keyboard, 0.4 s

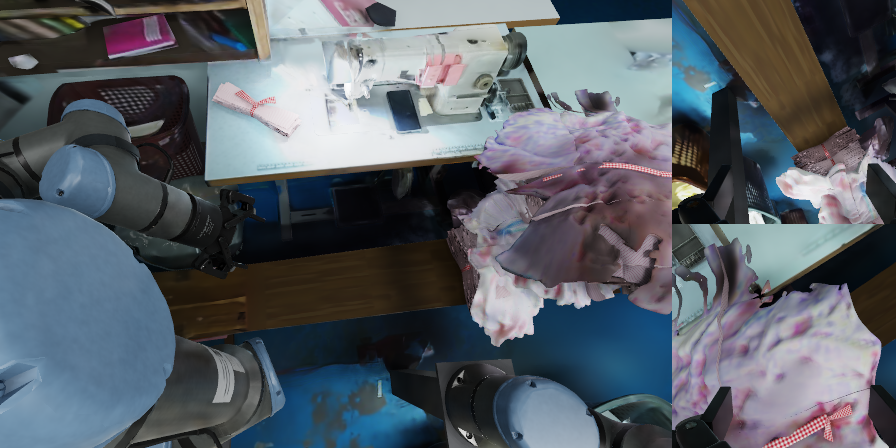R 714 378 392, 8 97 22, 90 2 -43, 88. L -140 598 207, 48 88 6, 30 -23 92, 87. Camera 792, 3 92 38, 100 -3 0

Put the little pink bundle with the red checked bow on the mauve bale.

R> a111 r25 w30 i3 q15 l6 L> a74 r4 s10 i1 q5 j3
